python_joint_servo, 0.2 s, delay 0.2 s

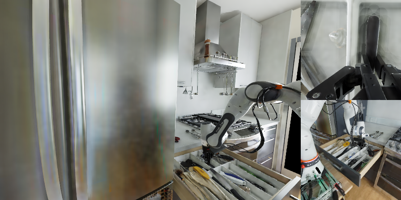R joints -8 38 6 -116 -26 154 15, 581 -28 -140, 0 -13 -99, -8 99 -13, 16. Camera -52 720 450, 93 -35 -9, -35 -94 2
arm.servo_j([-0.135, 0.665, 0.103, -2.031, -0.445, 2.686, 0.254])
arm.gripper.move(0.016)

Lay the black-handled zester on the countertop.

arm.servo_j([-0.336, 0.505, 0.281, -2.139, -0.262, 2.630, 0.047])
arm.gripper.move(0.000)
